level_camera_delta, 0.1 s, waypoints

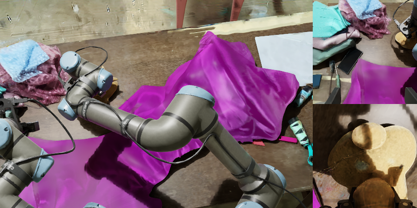R -243 1658 965, 19 97 17, -68 0 74, 46. L -430 1275 605, -13 87 48, 98 3 20, 87. Camera 1720, 0 88 48, 100 0 0

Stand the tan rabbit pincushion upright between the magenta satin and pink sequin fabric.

R500503500500501500460
